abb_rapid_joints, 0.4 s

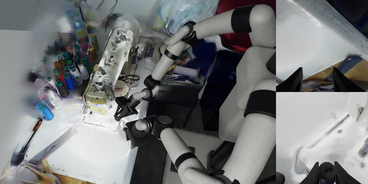R joints -53 14 -99 -61 71 -17 6, 500 42 32, 59 62 -52, 72 -69 0, 19. L joints -58 63 -83 -123 -51 16 -68, 395 189 123, 30 24 -92, -63 78 0, 37. Camera 304 493 1005, 11 -53 -84, -98 -21 0
T_ROB_R: MoveAbsJ [-52.6,13.6,-98.8,-61.3,71.3,-16.6,5.5], vmax, fine, tool0;
T_ROB_R: g_MoveTo 18.8;
T_ROB_L: MoveAbsJ [-58.4,63.4,-82.6,-123.2,-51.4,16.2,-68.1], vmax, fine, tool0;
T_ROB_L: g_MoveTo 36.6;

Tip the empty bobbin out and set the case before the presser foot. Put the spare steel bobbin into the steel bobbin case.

T_ROB_R: MoveAbsJ [-51.7,13.3,-98.8,-60.3,70.7,-16.9,5.3], vmax, fine, tool0;
T_ROB_R: g_MoveTo 14.7;
T_ROB_L: g_MoveTo 36.9;
